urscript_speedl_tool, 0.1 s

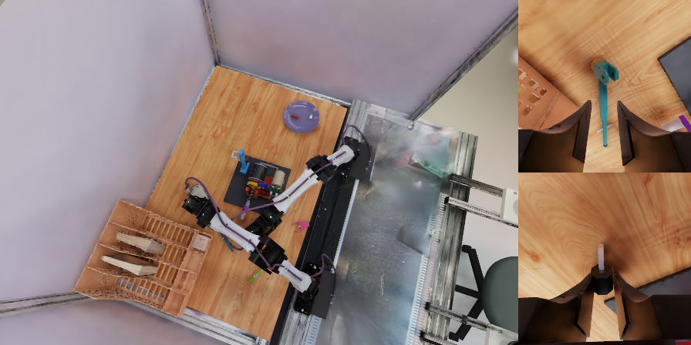R 24 1332 170, -18 97 -16, -65 1 76, 26. L -205 1282 211, -18 94 29, 84 -1 55, 30. Camera 1349, 0 95 30, 100 0 0

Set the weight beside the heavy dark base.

speedl(in_tool([0.008, -0.001, 0.004, 0.00, 0.00, 0.00]), a=5) # right
rq_move(255) # right
speedl(in_tool([0.000, 0.000, 0.000, 0.00, 0.00, 0.00]), a=5) # left
rq_move(167) # left
